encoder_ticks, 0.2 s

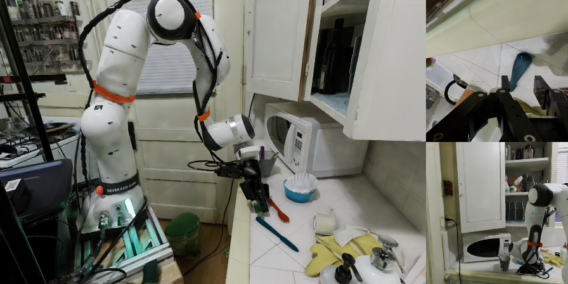R joints -11 23 -4 -136 -72 127 119, 389 -264 40, -22 -75 -63, 88 12 -45, 34. Camera -9 -688 500, 44 82 -36, 88 -48 -3
1927,2311,2006,499,1234,3490,3402,34

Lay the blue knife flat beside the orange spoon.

1901,2122,2009,427,1344,3489,3248,65
